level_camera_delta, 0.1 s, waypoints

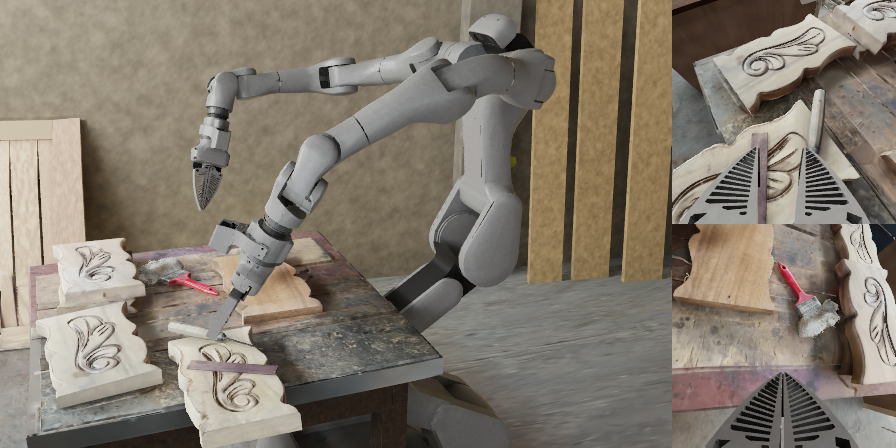R -360 697 2049, -16 89 -42, -89 -31 -32, 0. L -228 721 1401, -48 87 9, 18 0 98, 54. Camera 821, 0 34 94, 100 0 0

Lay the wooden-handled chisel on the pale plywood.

R499500500499500500500 L477493537503510509501
